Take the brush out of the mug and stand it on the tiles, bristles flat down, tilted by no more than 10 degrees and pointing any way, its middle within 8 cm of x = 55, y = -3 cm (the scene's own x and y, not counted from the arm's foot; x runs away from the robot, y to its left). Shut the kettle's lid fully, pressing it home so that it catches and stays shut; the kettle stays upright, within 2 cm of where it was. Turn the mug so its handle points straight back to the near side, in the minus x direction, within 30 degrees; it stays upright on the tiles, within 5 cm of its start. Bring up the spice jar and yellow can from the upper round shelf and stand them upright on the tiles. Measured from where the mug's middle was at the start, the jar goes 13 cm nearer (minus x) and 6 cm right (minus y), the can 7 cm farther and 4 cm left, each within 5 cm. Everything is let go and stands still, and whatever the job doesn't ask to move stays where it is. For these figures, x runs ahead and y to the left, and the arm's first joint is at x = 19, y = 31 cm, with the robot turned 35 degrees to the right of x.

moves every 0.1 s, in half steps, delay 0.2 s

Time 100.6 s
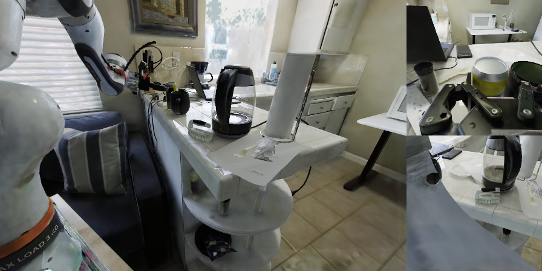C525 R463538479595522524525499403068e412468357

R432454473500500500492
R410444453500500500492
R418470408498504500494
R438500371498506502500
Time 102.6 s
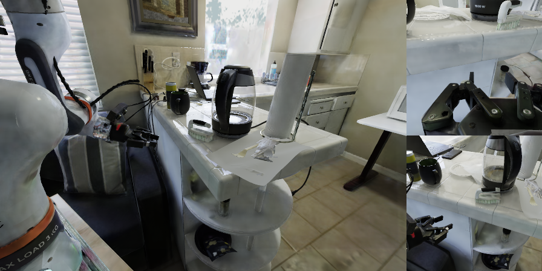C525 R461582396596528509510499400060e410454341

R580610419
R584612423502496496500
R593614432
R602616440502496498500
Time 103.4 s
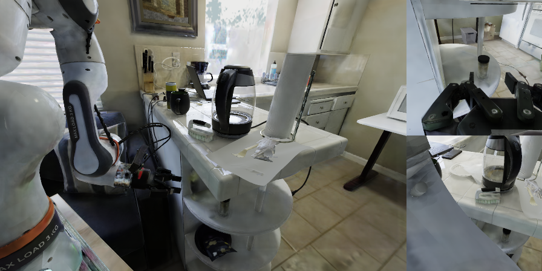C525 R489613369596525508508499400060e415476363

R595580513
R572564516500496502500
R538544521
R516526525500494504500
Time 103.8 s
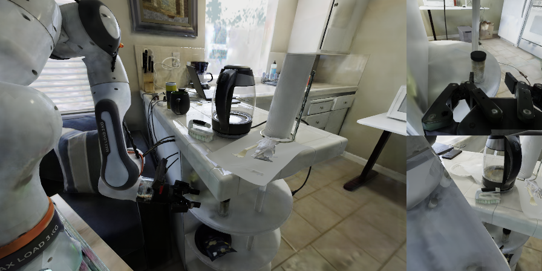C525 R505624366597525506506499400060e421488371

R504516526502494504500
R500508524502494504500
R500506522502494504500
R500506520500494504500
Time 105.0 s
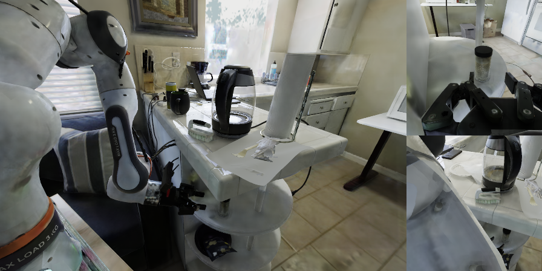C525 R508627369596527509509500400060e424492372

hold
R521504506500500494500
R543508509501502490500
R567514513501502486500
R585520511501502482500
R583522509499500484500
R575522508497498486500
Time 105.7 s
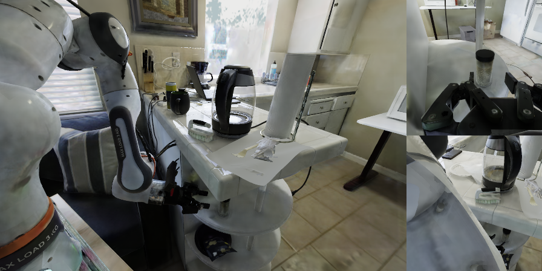C525 R514627371597524507507501400060e426495373

R563518509497498488500
R557514510497498490500
R551510510497496492500
R547510508498496494500
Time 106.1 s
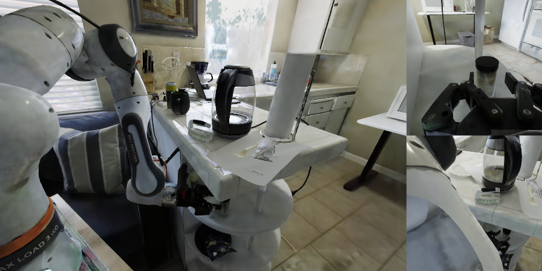C525 R525629371598519506506501400060e430500374

R533510505
R518512503
R508512501
R502512502
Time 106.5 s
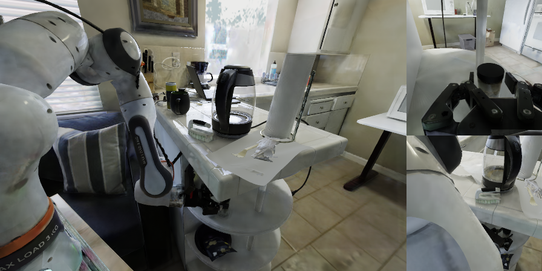C525 R530628372598517507507501400060e432503375

R500510502
R500506502
hold
hold
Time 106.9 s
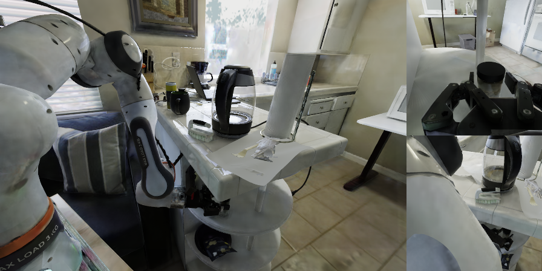C525 R531630372598517507507500400060e432504375

R498496502
R498496502
R498496502
R498496500
R498496498
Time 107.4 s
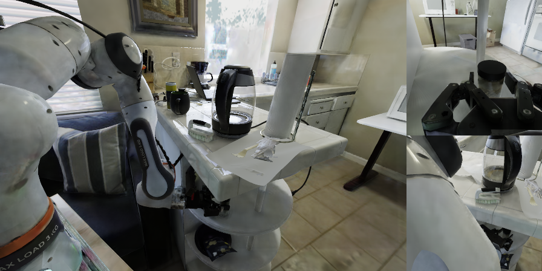C525 R531630372598517508508500400060e432505375

R500496498
R500496496
R500498496
R498498496
R498498496
R498498496
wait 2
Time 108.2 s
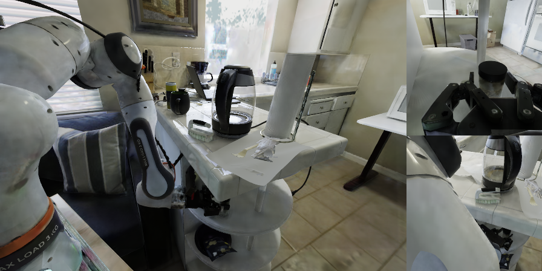C525 R531630372598517508508500400060e432505375

hold
hold
R500498500500502500460
R500498500500502500460
R500496500500502500460
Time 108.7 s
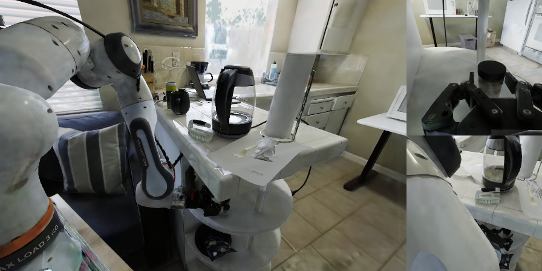C525 R530630372598517508508500400057e432505375

R500496500500502500460
R500496500500502500460
R500496502500500502460
R486486501500500502460
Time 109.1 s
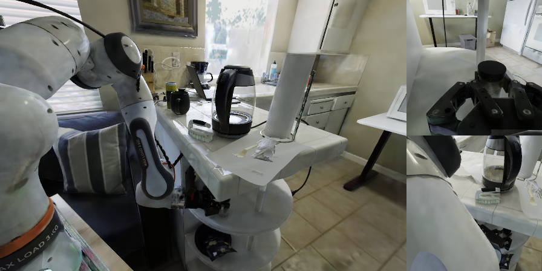C525 R531630372598517508508500400043e432505375

R474476500
R450464500
R430454500
R406446499500498500490
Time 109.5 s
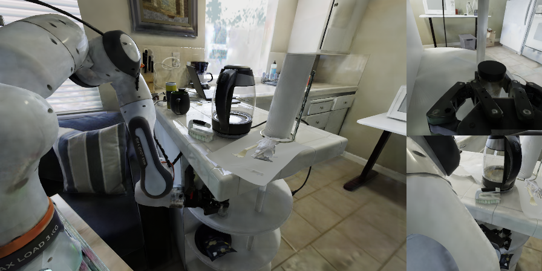C525 R528628372598517507508500400043e430502375

R388438499
R376432504500494498490
R367426517500490498490
R371418514500490496490
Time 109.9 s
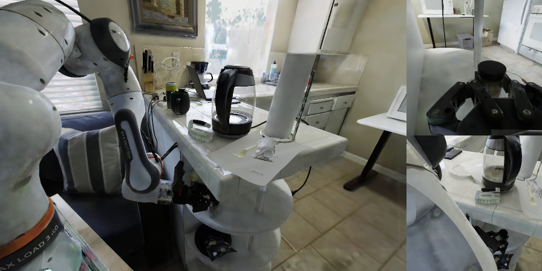C525 R515623371598519506506500400043e422494373

R382412507500492496490
R391400511500490496490
R397390516500490496490
R400368530502486496490
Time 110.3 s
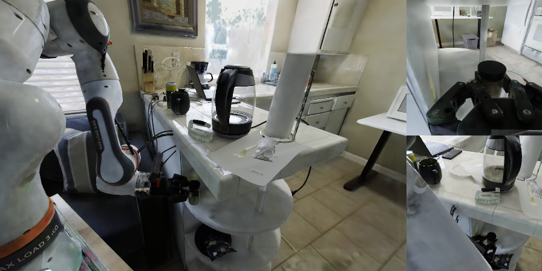C525 R496613373598519511511500401043e412482367

R401350538502482498490
R405336546502480498490
R407328547502478498490
R414322549502478498490
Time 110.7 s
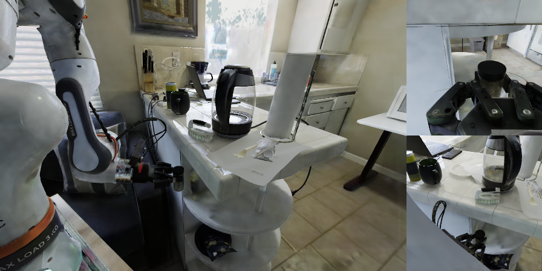C525 R481597379597518518519499402043e407466354

R418320551502478500490
R428318556502478500490
R440314559504480498490
R467312565504482498490
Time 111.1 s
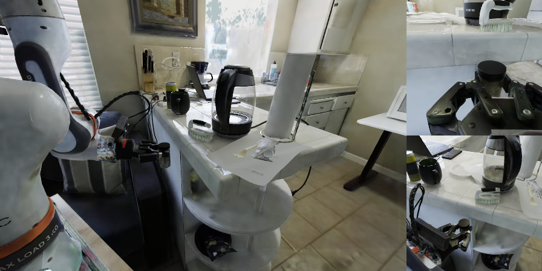C525 R468575388594519529530498405043e410450332

R490314571504484498490
R529328584504484498490
R564342595506484496490
R601384606504482498490
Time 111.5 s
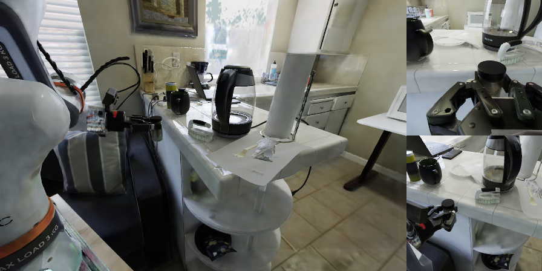C525 R463551399591519537538499407043e420441309

R624418619504478498490
R626456618502478498490
R623480615502478496490
R596504597500484494490
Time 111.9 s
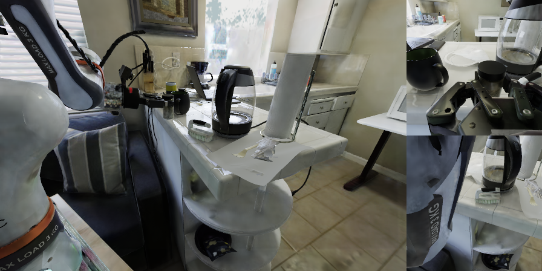C525 R477538413586519546547501412043e426440300

R573522583502488494490
R545538567504492494490
R530546554504492496490
R521550542504494496490
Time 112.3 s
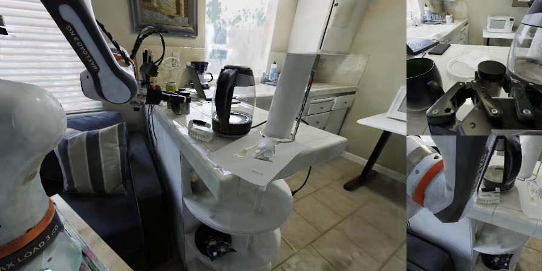C525 R489539421584519551553499415043e427441306

R519548535504496498490
R518544531506498498490
R516540531506498498490
R514526529508498497490
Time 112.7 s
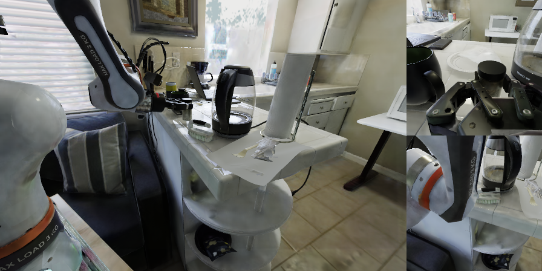C525 R489547423583520552554498416043e425442314

R514512529508496497490
R512502529508496495490
R510500525506496498490
R510500523506498498490
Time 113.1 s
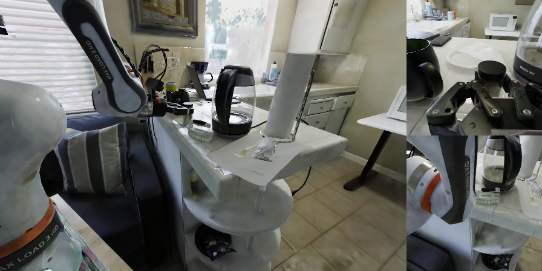C525 R490550424583520552554498416043e424443319

R510500521506498498490
R510500519
R509500513
R507500508
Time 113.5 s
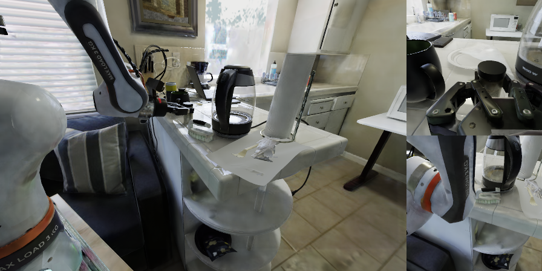C525 R490550426582518554554500416043e424443320

hold
hold
R498500496
R498502496
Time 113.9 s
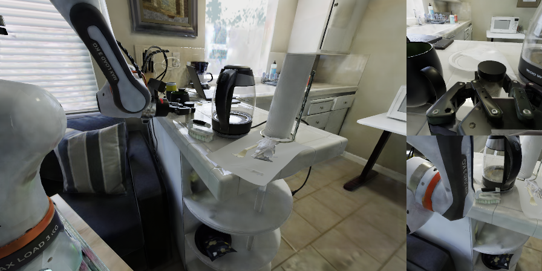C525 R492550427583517554555500416043e424444322

R498500496
R498500496
R498500496
R498500496
R498500496
R498500496
R498500496500500500514
R498500496500500500513
R498500496500500500513
R498498496500500500506
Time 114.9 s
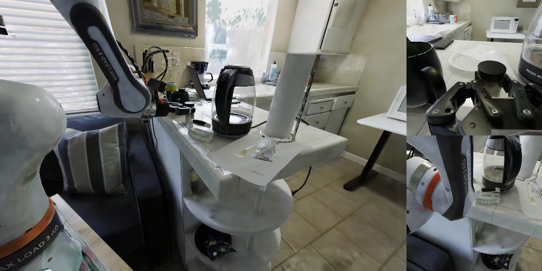C525 R491550427583517554555500416049e424444322

R483484487
R468472476
R439454467500504500500
R418438458498506502500
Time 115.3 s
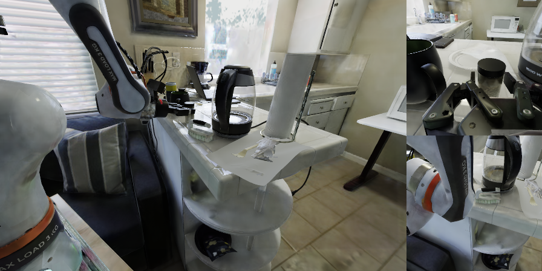C525 R490551426582517554555500416056e424444321

R398424478494516504500
R390414499492524507500
R384410527491532511500
R382410551489538513500
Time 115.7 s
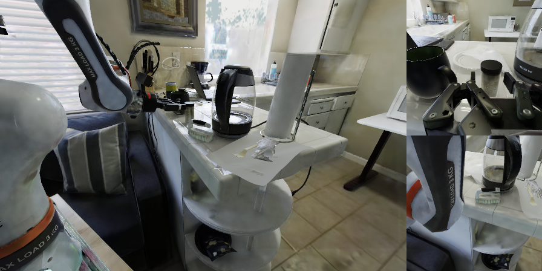C525 R477542423585519548549502413056e423441313

R379412568487540519500
R376414578486542521500
R372420578484540527500
R370424579484540531500
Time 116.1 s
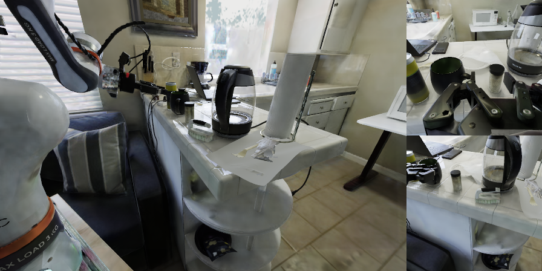C525 R459528428591529530531503405056e419441311

R377432572487534533500
R385438567487530533500
R408454555488522527500
R428466548490518521500
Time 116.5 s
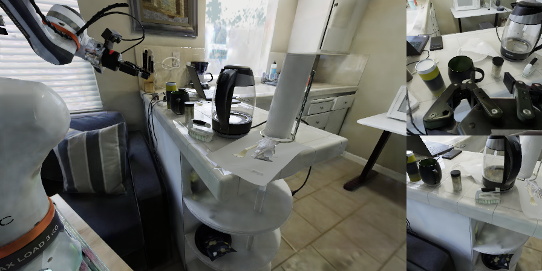C525 R442516435588545513513504401056e414443318

R453482536491512511500
R470494526492506507500
R479502520492502503500
R483504513492500503500
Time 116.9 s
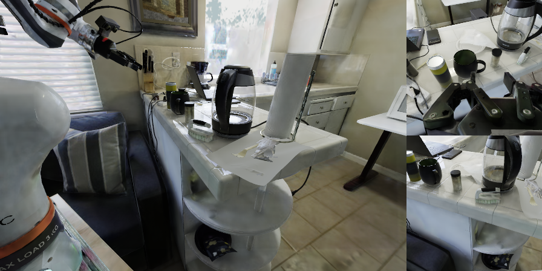C525 R435511439585552506505503400056e410445323

R485502509494500502500
R485500509494500502500
R487498509
R491500507
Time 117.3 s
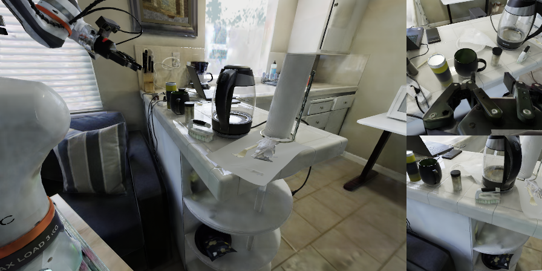C525 R434511440585553505505501400056e409446325

R496500506
hold
hold
R504500498
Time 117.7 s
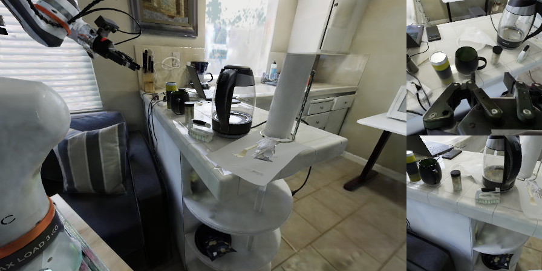C525 R432511441585553504505500400056e408446327

hold
hold
hold
hold
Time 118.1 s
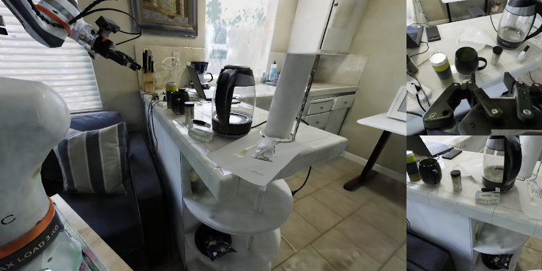C525 R433511441585553504505500400056e408447327

hold
hold
hold
hold
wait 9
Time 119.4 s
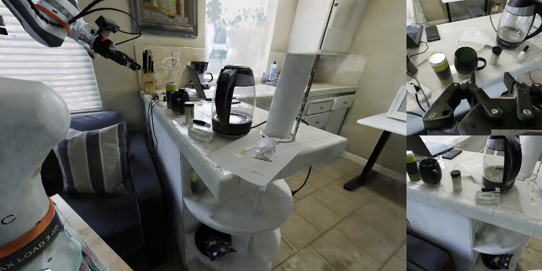C525 R433511441585553504505500400056e409446326

done
